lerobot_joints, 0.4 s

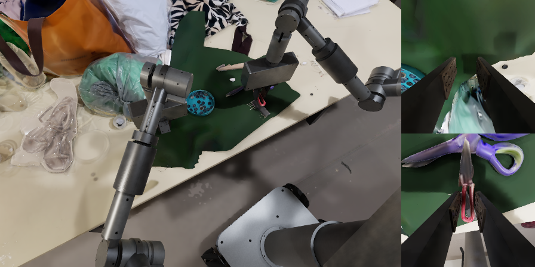R joints 143 -107 -85 -79 9 123 50, 519 -144 57, -1 -1 -100, -37 -93 1, 20. L joints 33 95 -63 -75 -38 102 145, 619 182 57, 11 -3 -99, 32 95 0, 28. Torso joints 227. Base. Camera 271 297 750, 33 -25 -91, -60 -80 0
{"right_j1.pos": 142.7, "right_j2.pos": -107.5, "right_j3.pos": -84.7, "right_j4.pos": -79.2, "right_j5.pos": 9.0, "right_j6.pos": 123.1, "right_j7.pos": 49.6, "right_grip.pos": 25, "left_j1.pos": 33.0, "left_j2.pos": 94.7, "left_j3.pos": -63.4, "left_j4.pos": -74.7, "left_j5.pos": -37.9, "left_j6.pos": 102.5, "left_j7.pos": 144.7, "left_grip.pos": 35, "t1.pos": 227.0, "forward.pos": 0.0, "left.pos": 0.0, "turn_left.pos": 0.0}

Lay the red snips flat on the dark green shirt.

{"right_j1.pos": 144.6, "right_j2.pos": -109.6, "right_j3.pos": -85.1, "right_j4.pos": -76.7, "right_j5.pos": 7.8, "right_j6.pos": 122.0, "right_j7.pos": 52.3, "right_grip.pos": 16, "left_j1.pos": 33.0, "left_j2.pos": 93.3, "left_j3.pos": -64.2, "left_j4.pos": -73.6, "left_j5.pos": -39.3, "left_j6.pos": 102.6, "left_j7.pos": 147.5, "left_grip.pos": 36, "t1.pos": 227.0, "forward.pos": 0.0, "left.pos": 0.0, "turn_left.pos": 0.0}
